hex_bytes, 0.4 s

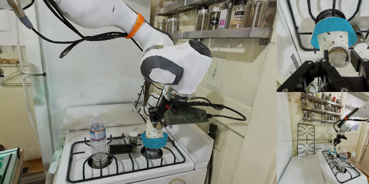R 103 312 569, -15 88 45, -97 -3 -26, 42. Camera 486, 2 31 95, 100 -5 0

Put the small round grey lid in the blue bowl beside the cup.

80E7FE8167FE7EC807F86
